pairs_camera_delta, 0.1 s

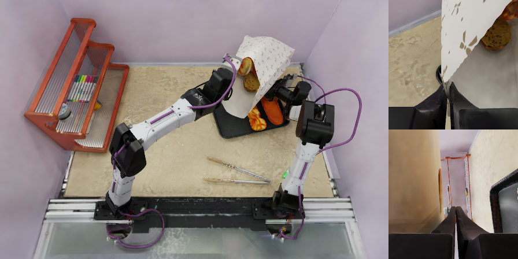R 290 -201 1071, -71 -59 39, 0 55 84, 0. L 112 -172 899, 34 -57 75, 91 39 -11, 4. Camera 977, 0 -47 -88

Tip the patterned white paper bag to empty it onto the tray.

R: position x=+41 y=-8 z=-8 rotation rx=+0.9 ry=+4.8 rz=+4.8 | L: position x=+39 y=-21 z=+16 rotation rx=+3.6 ry=+8.0 rz=+7.4 grip=-4
